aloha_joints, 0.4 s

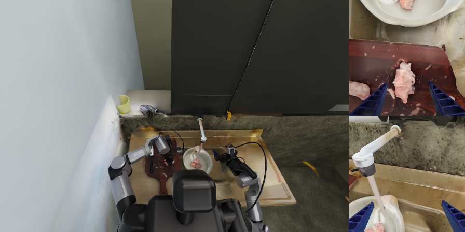R joints 4 -37 -30 -136 -60 57 -96, 437 -320 306, 92 26 -29, 28 -96 1, 103. L joints -80 47 -57 -94 85 81 106, 409 41 187, 6 -29 -96, -99 -17 -1, 66. Camera -76 64 1216, 68 -4 -73, -3 -100 3
[-1.393, 0.828, -0.998, -1.640, 1.489, 1.415, 1.855, 0.64, 0.074, -0.652, -0.522, -2.378, -1.048, 1.002, -1.674, 1.00]

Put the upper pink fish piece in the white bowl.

[-1.394, 0.864, -0.992, -1.602, 1.520, 1.464, 1.952, 0.65, 0.074, -0.652, -0.522, -2.378, -1.048, 1.002, -1.674, 1.00]
